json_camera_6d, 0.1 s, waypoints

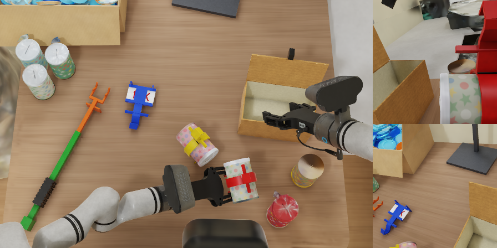R 200 -25 1134, -44 -22 87, 88 -29 37, 62. L 112 137 1261, 87 -13 48, 22 96 -14, 41. Camera 1324, 0 -34 -94
{"right": {"position": [0.200, -0.025, 1.134], "rotation": [-0.169, -0.931, -0.323, 0.884, -0.288, 0.369], "gripper": 0.062}, "left": {"position": [0.112, 0.137, 1.261], "rotation": [0.444, -0.231, -0.866, 0.223, 0.964, -0.143], "gripper": 0.041}}

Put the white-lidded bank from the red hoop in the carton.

{"right": {"position": [0.187, 0.002, 1.093], "rotation": [-0.207, -0.977, -0.040, 0.854, -0.201, 0.480], "gripper": 0.062}, "left": {"position": [0.108, 0.111, 1.230], "rotation": [0.537, 0.062, -0.841, 0.049, 0.993, 0.104], "gripper": 0.000}}
